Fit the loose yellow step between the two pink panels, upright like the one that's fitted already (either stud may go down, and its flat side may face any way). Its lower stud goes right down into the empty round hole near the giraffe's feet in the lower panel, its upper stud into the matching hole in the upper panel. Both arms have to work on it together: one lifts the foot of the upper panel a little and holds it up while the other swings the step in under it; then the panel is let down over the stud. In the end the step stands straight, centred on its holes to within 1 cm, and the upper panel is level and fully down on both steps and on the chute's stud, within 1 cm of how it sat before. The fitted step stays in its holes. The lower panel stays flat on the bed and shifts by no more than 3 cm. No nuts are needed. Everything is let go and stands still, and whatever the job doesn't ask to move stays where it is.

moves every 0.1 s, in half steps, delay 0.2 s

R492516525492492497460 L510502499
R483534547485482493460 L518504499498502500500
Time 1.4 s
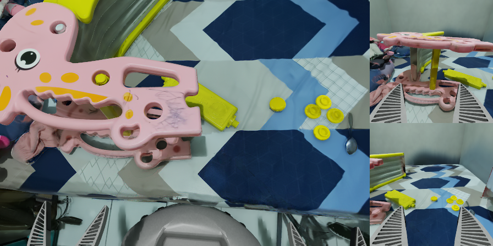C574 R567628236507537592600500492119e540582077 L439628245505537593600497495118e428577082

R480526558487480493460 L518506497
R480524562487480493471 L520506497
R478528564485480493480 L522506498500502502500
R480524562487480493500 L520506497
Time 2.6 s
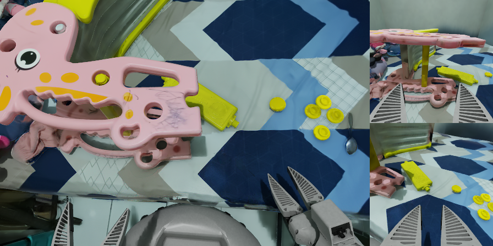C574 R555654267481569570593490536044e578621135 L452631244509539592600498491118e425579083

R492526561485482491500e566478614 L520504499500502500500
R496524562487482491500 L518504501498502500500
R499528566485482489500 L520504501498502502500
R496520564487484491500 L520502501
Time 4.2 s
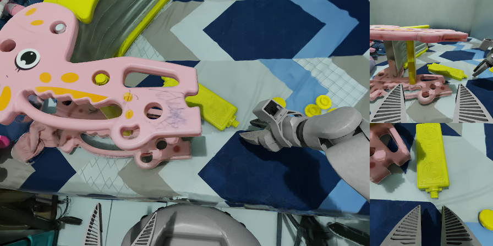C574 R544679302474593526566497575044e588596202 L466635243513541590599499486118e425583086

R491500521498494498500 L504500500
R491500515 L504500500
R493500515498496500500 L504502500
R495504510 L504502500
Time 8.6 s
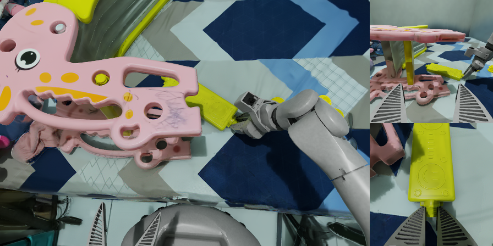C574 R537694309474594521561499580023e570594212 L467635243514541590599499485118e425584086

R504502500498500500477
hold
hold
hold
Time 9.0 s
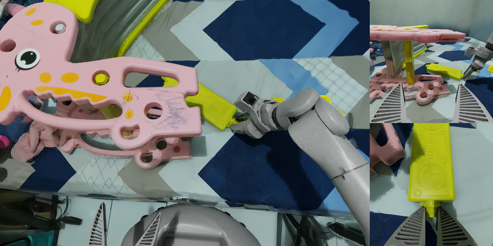C574 R538694309474594521561500580023e570594212 L467635243514541590599499485118e425584086

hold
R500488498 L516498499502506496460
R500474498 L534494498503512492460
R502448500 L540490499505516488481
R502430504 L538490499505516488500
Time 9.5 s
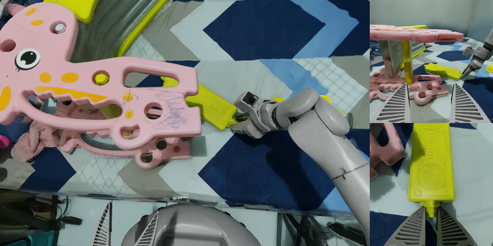C574 R537690309474594520560499580015e572593212 L472634242520540590598495480075e424584087

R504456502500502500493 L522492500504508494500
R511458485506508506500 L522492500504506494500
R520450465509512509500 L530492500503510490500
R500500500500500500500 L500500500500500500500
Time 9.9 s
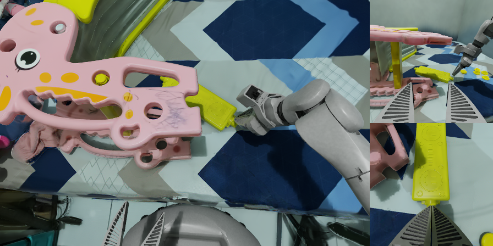C574 R537678308472593524562498578000e577592211 L477633242529536589596490473077e422584087

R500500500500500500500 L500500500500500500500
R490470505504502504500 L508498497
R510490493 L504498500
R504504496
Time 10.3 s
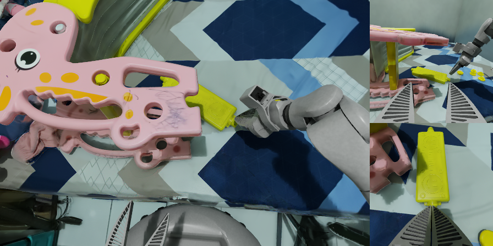C574 R538676308472592526563497578000e581593208 L478633242530536588595489472077e422585088

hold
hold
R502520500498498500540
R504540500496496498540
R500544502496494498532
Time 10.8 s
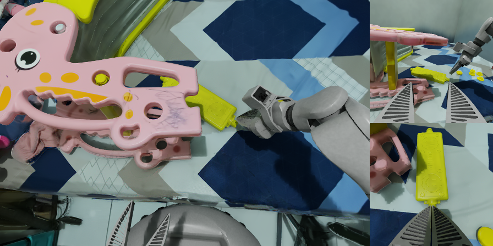C574 R539680307472593524562498578024e581593208 L478633242530536588595489472077e422585088

R498538506496494498510
R496520506
R493514509
R492520507
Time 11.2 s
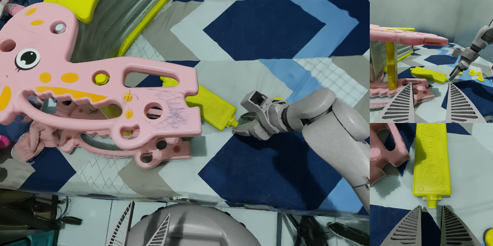C574 R539687307473594521560500580044e578593210 L478633242531536588595489472077e421585088

R492524505498498498500
R494516502
R490506507
R492508507
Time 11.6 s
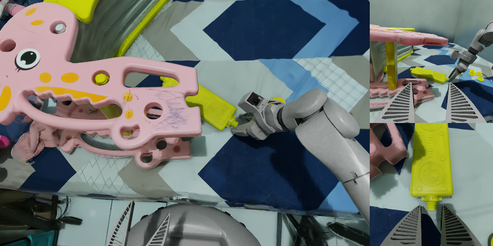C574 R539691308473594520560500580044e574594211 L478633242531536588595489472077e421585088

R492510505
R494508504
R496508506
R496508506
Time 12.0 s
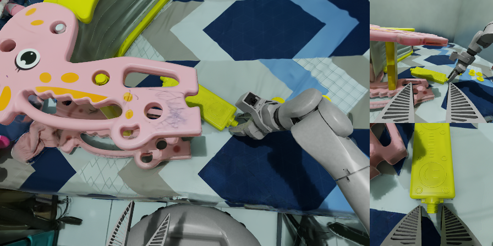C574 R537693308473594520560501580044e571594212 L478633242531536588595489472077e421585088

R494506506
R496502506
R498500504
R498498504
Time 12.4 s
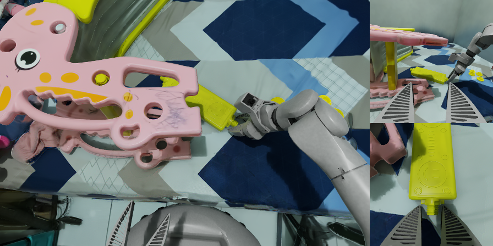C574 R537695309473594520560501580044e570594212 L478633242531536588595489472077e421585088

R498498504
hold
hold
hold
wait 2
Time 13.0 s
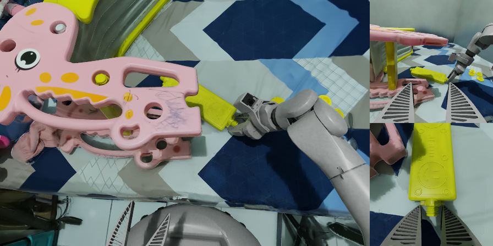C574 R537695309473594520560500580044e569594212 L478633242531536588595489472077e421585088

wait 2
R500500500500500500460
R500500500500500500460
R500500500500500500476
R500500500500500500477
R500500500500500500477
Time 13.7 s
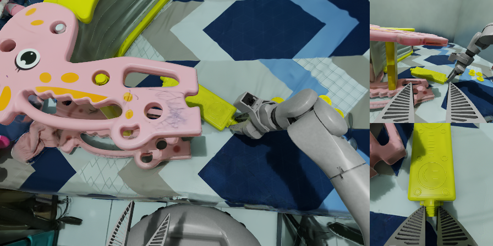C574 R537695309473594520560500580024e570594212 L478633242531536588595489472077e421585088

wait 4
R500494500
R500488500
R502482500
R502478498
R502484498
R500492500
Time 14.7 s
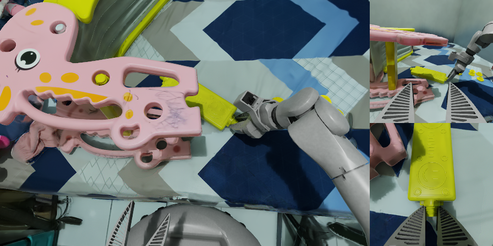C574 R537692309474594520559499581024e571593212 L478633242531536588595489472077e421585088

R498496500
hold
R496496498
R496496498
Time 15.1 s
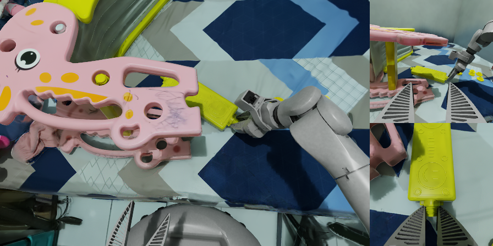C574 R537691309474594520559499580024e571593212 L478633242531536588595489472077e421585088

hold
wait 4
R502470500 L518498497502504496500
R502440500 L534494496503508492500
R504456504 L526500496502506494500
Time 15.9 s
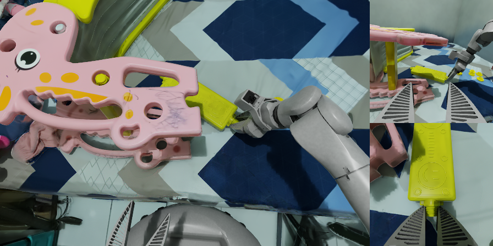C574 R537689309473594520559500580024e573593212 L479632242532535588595488471077e421585088

R517466485506504504490 L524500496502504496500
R526460464509506509490 L534496496504506494500
R535476459506506506490 L530498496504506494500
R543496451506506506490 L526498496502506494500
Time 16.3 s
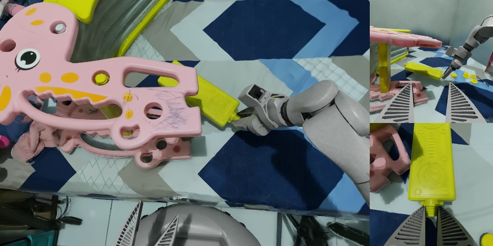C574 R537677307469592524561500579024e582593207 L485632241537531588593485467077e421586089

R544502441509508509490 L528498496502506494500
R553510430509510511490 L532496496504506494500
R536520445504506506490 L522500496502504496500
R532520446504506506490 L520500497502504496500
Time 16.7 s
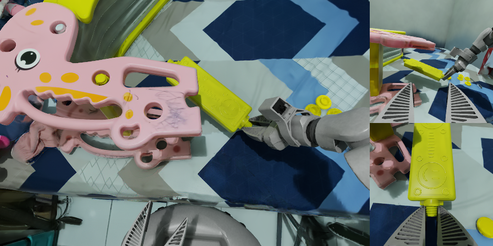C574 R545673299464587533566499575024e596597193 L490631241541528587591482463077e420588090

R532502444511508511490 L526498496502506494500
R545510429511508511490 L532498496501506492500
R528524440505504508490 L520498497502504496500
R526522440507504510490 L522498496502504496500
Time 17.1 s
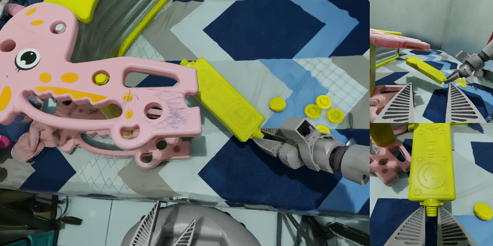C574 R552671290459581542570498571024e605599176 L494630241545525586589479460077e420589091

R526502438513506515490 L530498496502506494500
R529516428511506513490e524492384 L530498496502506494500
R520524416513504519490e513492375 L534496496503508492500
R512518411518502525490 L542494495505510490500
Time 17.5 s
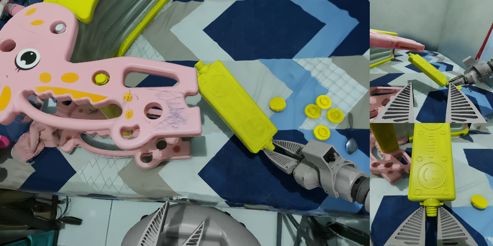C574 R558668281454573551573498568024e611598155 L499629240548522585587476457077e420591092

R502526408518500527490 L546494495505510490500
R492524416518498527490 L546494495503508490500
R485514431522498527490 L544494495503508490500
R482504445524498526490 L544494495505510490500
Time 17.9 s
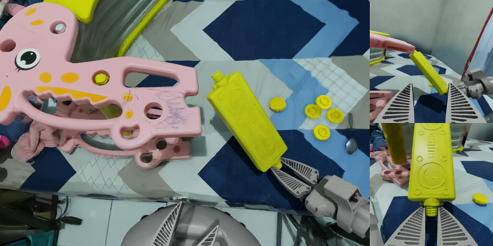C574 R559668266441551562573501568024e609599134 L508627239556514582581471450077e421596096

R479500451526496528490 L544494495505510492500
R479500453526496528490 L544494495505508492500
R483494463524498524490 L540494495503508490500
R484492471521498521490 L534496498503508492500
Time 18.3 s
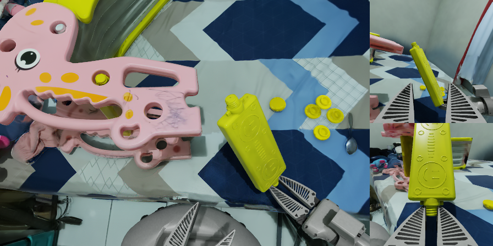C574 R555667257432530567570502571024e601606126 L516626238561508579577468444077e421599099

R486494477517498517490 L528496498504506494500
R491496491511500509490 L516498499
R493496492509500507490 L514500499
R491496487509500509490 L516498497500502496500
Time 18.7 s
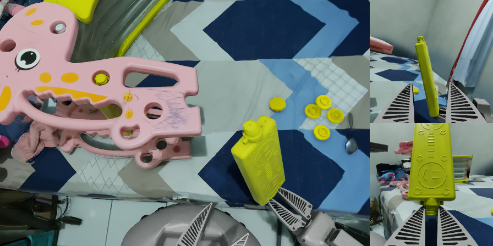C574 R553666252428513568569502572024e591614128 L521625238564504576573466440077e422602101

R491498487509500509490 L514500497502504496500
R489498489507500508490 L514500499
R491498491506500506490 L512500499
R491498491507498508490 L514500497500502498500
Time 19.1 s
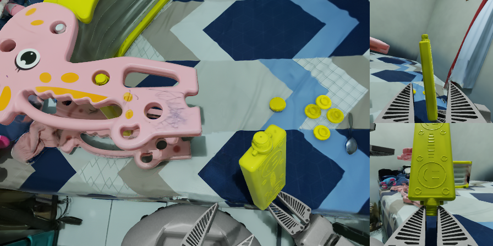C574 R552665250428507569569502573024e587617130 L523625238566502575571465439077e422604102

R491498491507498508490 L512502497500502498500
R494498494506500504490 L510500499
R494500496 L506500500
R494502498 L504500498
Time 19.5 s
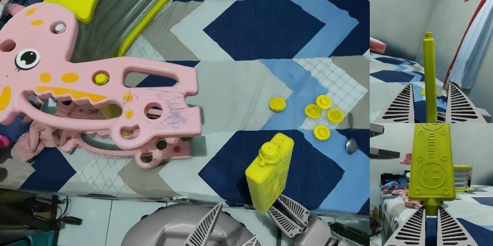C574 R552665248427501568568501573024e584619132 L525624237566501575570465438077e423604103

R496502498 L504502498
R496502496e508496499 L504502498
R496500496 L504502498
hold
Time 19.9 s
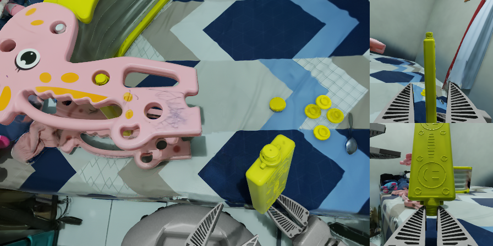C574 R550665247427500568568501573024e584619132 L525624237567501575570465438077e423605103

hold
hold
hold
hold
hold
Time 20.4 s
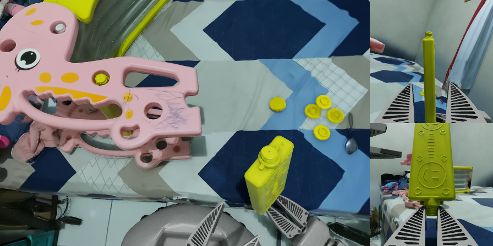C574 R551665248427500568568501573024e584619132 L526624237567501575570464438078e423605103

hold
hold
L520500523500500498500
L539500545
L533496548500500498500
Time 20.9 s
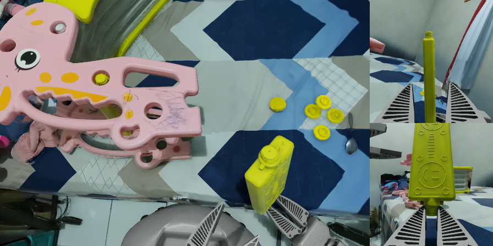C574 R551665248427500568568501573024e584619132 L527625238567501574569464438078e425606105

L529494542
L529496538
L525496536
L514496525
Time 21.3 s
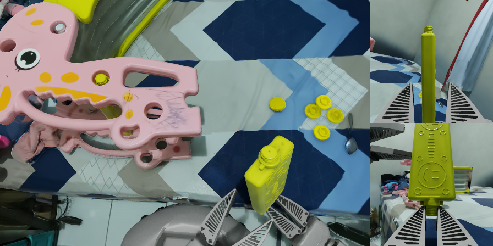C574 R551665248427500568568501573024e584619132 L534625246567501574569463438078e430612111

L511498519
L513500517
L513498517
L509498515
